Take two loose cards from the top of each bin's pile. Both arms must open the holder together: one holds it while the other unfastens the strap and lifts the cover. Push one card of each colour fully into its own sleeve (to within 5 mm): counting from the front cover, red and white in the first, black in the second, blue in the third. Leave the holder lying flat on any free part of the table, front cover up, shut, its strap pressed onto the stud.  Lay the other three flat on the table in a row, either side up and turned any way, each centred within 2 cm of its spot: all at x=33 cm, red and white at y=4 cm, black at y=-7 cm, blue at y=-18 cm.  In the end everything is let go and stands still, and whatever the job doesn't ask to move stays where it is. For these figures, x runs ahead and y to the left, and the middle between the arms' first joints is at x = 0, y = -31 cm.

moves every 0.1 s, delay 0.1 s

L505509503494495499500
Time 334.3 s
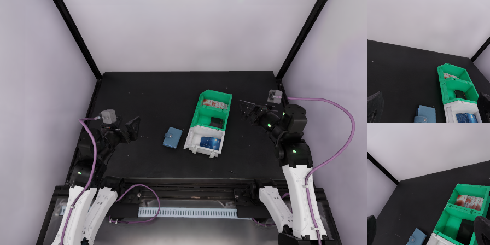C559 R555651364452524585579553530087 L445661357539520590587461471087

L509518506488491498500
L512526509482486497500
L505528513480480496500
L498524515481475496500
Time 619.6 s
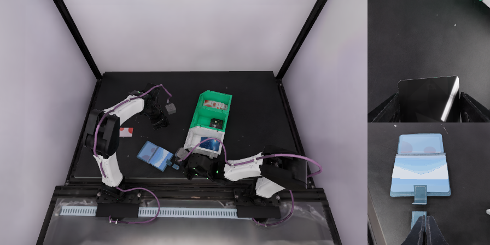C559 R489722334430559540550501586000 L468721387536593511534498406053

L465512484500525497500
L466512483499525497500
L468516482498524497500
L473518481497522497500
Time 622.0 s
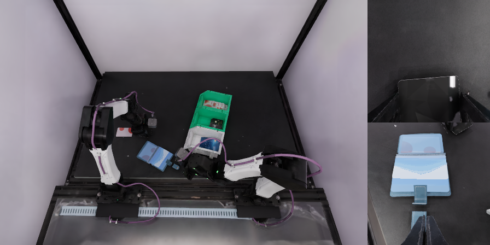C559 R489722334430559540550501586000 L448737383538592499497501400053

L501499496
L500499497
L500499498
hold
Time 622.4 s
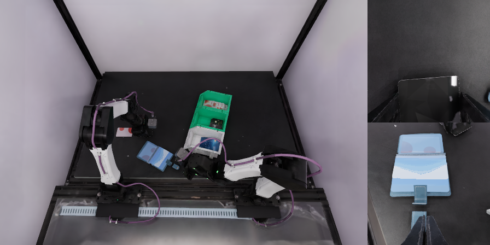C559 R489722334430559540550501586000 L448737382540592498497499400053

hold
hold
hold
hold
L499499501501500500514
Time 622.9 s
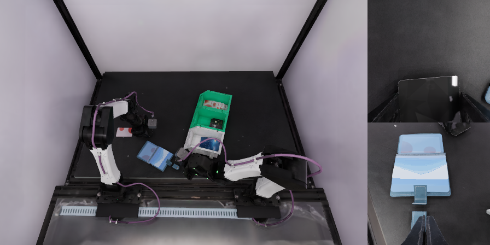C559 R489722334430559540550501586000 L448737382540592497497498400053

L500499501501500500512
L500500501501500500509
L500499501
L499500501
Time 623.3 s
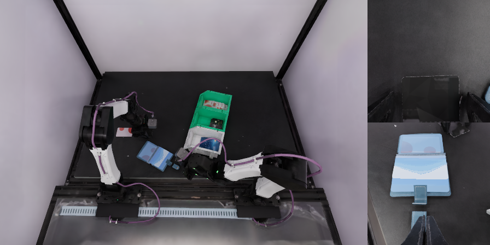C559 R489722334430559540550501586000 L448737382540592497497498400065

L499500501
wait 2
L500499502
L500498501
L500492501
L500485501
L500473501
L500461502
L500463504
L500471505
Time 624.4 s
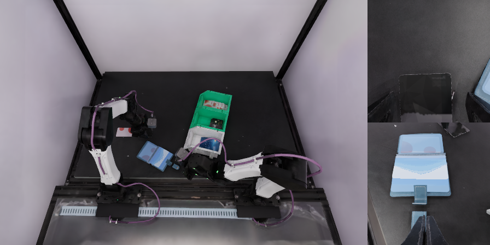C559 R489722334430559540550501586000 L448731382540592497497498400065

L500483502
L500490500
L500491502
L500491504
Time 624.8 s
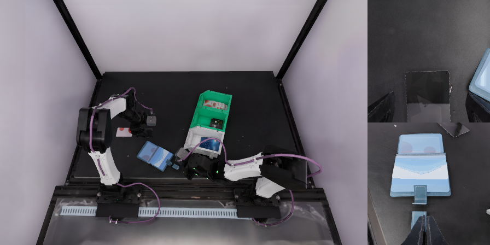C559 R489722334430559540550501586000 L448729381540592497497498400065

L500492504
L500493504
L500495502
L500497501
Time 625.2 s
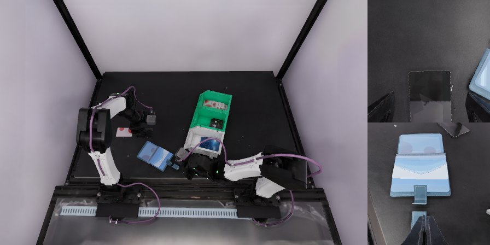C559 R489722334430559540550501586000 L448728382540592497497498400065

L500498501
hold
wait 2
L514495503499494500500
L528491505499488499500
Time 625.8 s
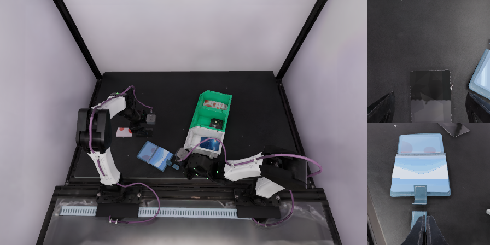C559 R489722334430559540550501586000 L448727382540592498498499400065

L537487507499484499500
L545485509499481499500
L547484512499478499500
L543486514499477499500
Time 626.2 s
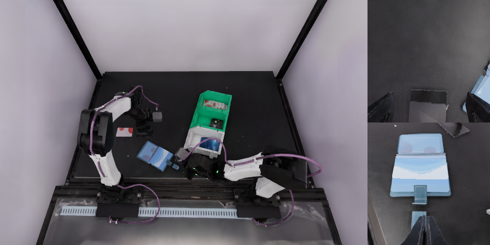C559 R489722334430559540550501586000 L459723382540591501511496401065

L543487514499476499500
L543486515499475499500
L540486516500476500500
L542485517500475500500
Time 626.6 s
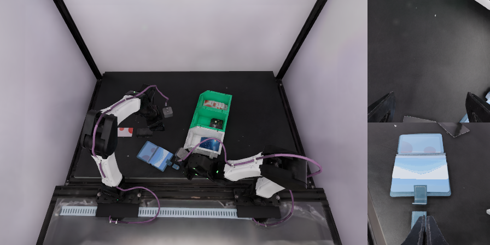C559 R489722334430559540550501586000 L472718384541591505528493404065

L543486517500474500500
L541489516500475500500
L542491515499475500500
L543495516499474500500
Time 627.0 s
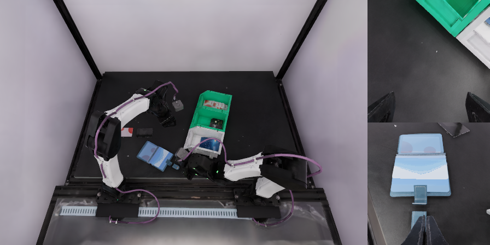C559 R489722334430559540550501586000 L484711386540591514546493411065

L541499516498475500500
L543504515497475501500
L544506515497474501500
L540508514497475501500
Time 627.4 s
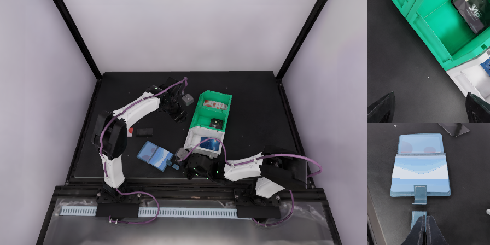C559 R489722334430559540550501586000 L498706390538590520562491422065

L540513512497475501500
L540517511497474501500
L538518512497476502500
L541522511497475502500
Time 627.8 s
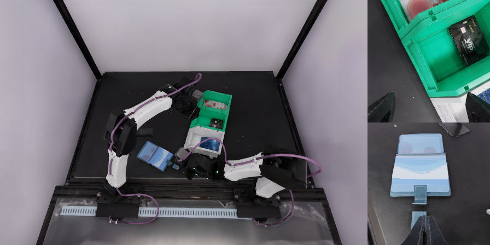C559 R489722334430559540550501586000 L510706392535590525576489436065

L541524511497475502500
L538525510498476501500
L539527509498475502500
L539529508498474502500
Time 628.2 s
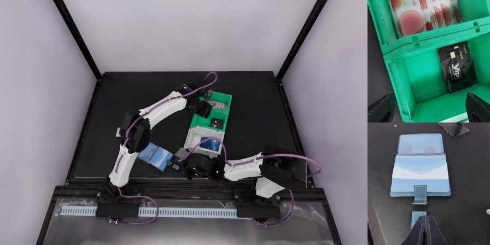C559 R489722334430559540550501586000 L522709394531591529586486451065

L537526509499475502500
L531535503499481502500
L522540499499486504500
L517541498499489504500
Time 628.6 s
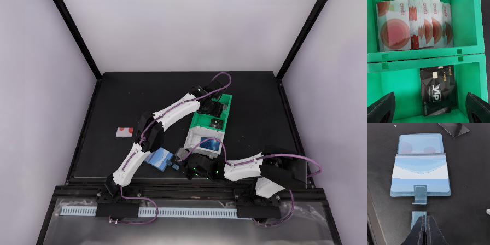C559 R489722334430559540550501586000 L533714395527591531593484466065

L517537500501492503500
L513529501502494503500
L509527501502495502500
L508524503503496502500
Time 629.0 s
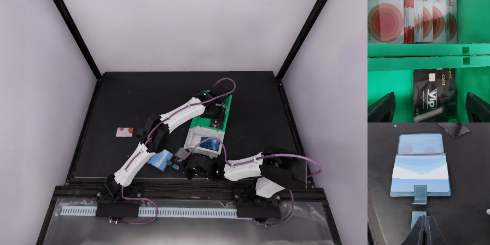C559 R489722334430559540550501586000 L536720394524592531594485470065

L508525503503497501500
L508528503503497502500
L508531502503497502500
L507534501503497502500
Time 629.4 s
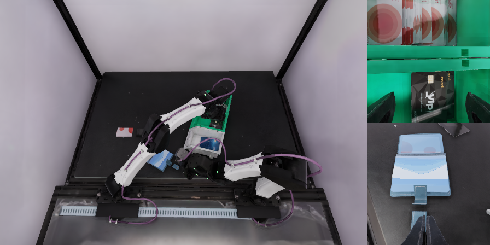C559 R489722334430559540550501586000 L536720395525592531594484471065

L506536501503497503500
L506532500503498503500
L508524502503498502500
L507523501503498502500
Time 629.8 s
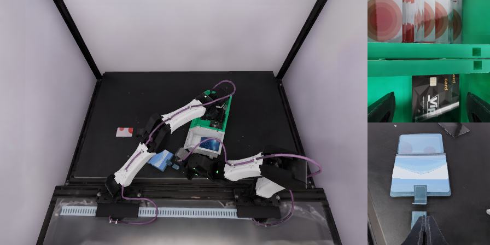C559 R489722334430559540550501586000 L536723395524592531595485471065

L506523500503498502500
L506523500503498502500
L506523500503498502500
L505520500502498502500
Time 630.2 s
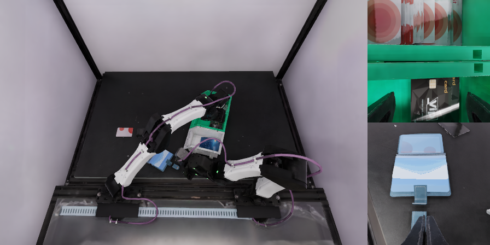C559 R489722334430559540550501586000 L537725395524592533595486471065

L504515501
L501508502
L499500503
L499495503
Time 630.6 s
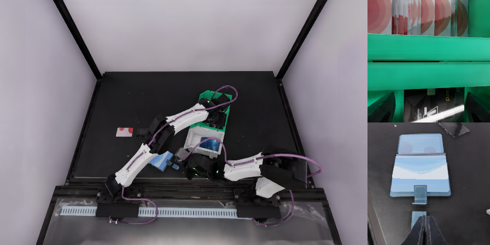C559 R489722334430559540550501586000 L538731394522592534595488472065

L499495502
L499495501
L500495500
L500495499
L500495499
L500496500
L500496500
L500496499
L500496499
L500496499
L500496499
L500496499
L500496499
L500496499
L500496499
L500501499
L500504499
L501506499
L503506500
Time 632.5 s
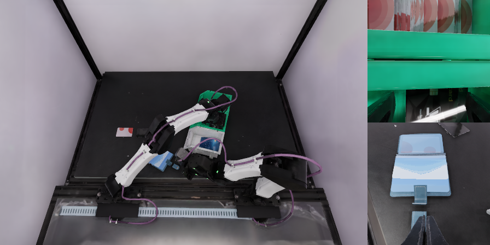C559 R489722334430559540550501586000 L537732394520592533596489473065

L505505502
L505505503
L504505503
L505506503
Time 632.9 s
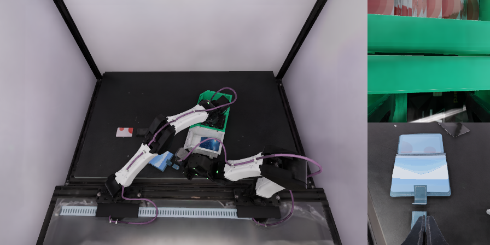C559 R489722334430559540550501586000 L537734394520592533596489473065

L504505503
L505502503
L504502503
L504501502
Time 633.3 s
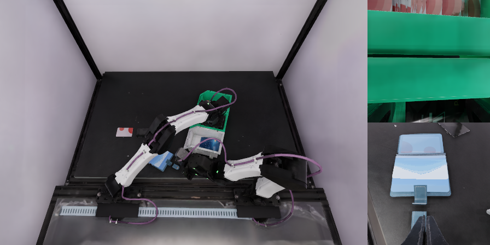C559 R489722334430559540550501586000 L537734394521592533595488473065

L504502502
L503502502
L503502502
L502502501
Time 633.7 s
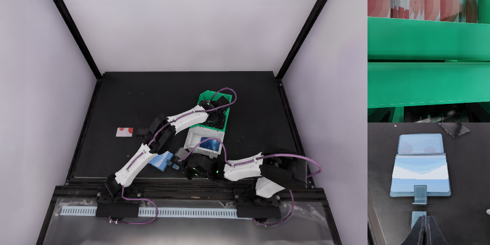C559 R489722334430559540550501586000 L538734394521592534595488473065

L502501501
hold
hold
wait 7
L500502500
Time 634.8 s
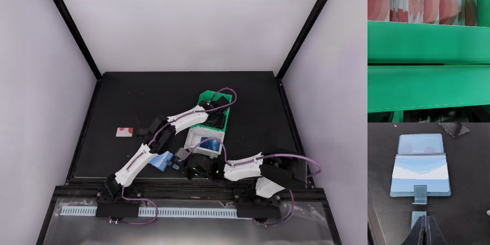C559 R489722334430559540550501586000 L538734394522591534595487473065

L500502500
L500502500
L499502500
L499503499
L499503499
L499503499
L499503499
L499503500
L499503499
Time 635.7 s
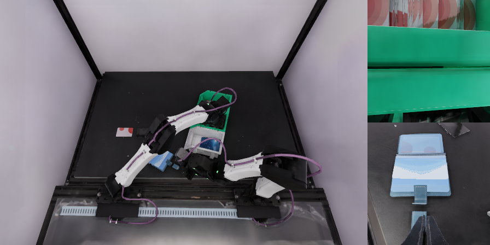C559 R489722334430559540550501586000 L538734395523591534595487472065

L499503499
L499502499
L498502499
L499502499
L499502499
L499502499
L498502499
L499502499
L499502499
L499502499
L499502499
L499502499
hold
L499501499
L499501500
L499501499
L499502499
L499502499
L499502500
L499502500
L499502499
L499502499
hold
L499502500
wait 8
L499502500
L499502500
L499502500
L499502499
L499502499
L499502499
L499502500
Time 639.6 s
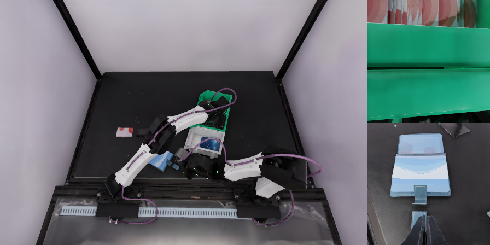C559 R489722334430559540550501586000 L538735395523591534595487472065

L499502499
L499501499
hold
L499501500500500501492
L499500500500500501492
L498501500500500501486
L497501500500500501490
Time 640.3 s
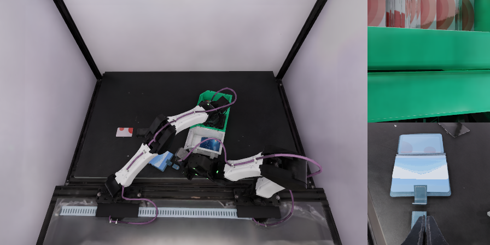C559 R489722334430559540550501586000 L539735395524591534595486472054

L497501499500500502494
L497501499
L497501499
L496501500
L497501500500500501506
L498500500
L498500500
hold
L498500500
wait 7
L499495499
L499490499
L497478499
L495466500
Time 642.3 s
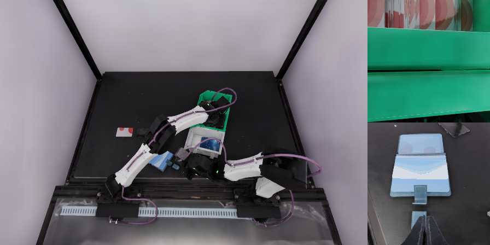C559 R489722334430559540550501586000 L539734395523591534595487472052

L494451501501500499500
L497437504503500495500
L501425506504501492500
L505428507504501490500
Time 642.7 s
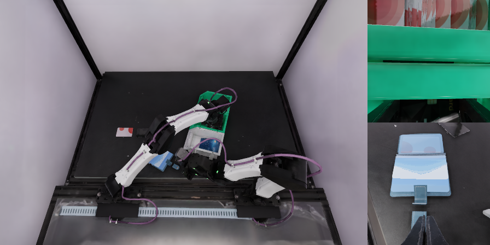C559 R489722334430559540550501586000 L534732393515594532596494473052

L506416509506501488500
L508427508506501487500
L509436508506501487500
L511445508505501487500
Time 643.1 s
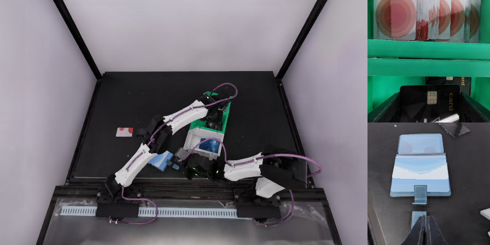C559 R489722334430559540550501586000 L532723393514594532596495473052

L512450508505501487500
L513452509505501487500
L514455509505501487500
L513456508505501487500
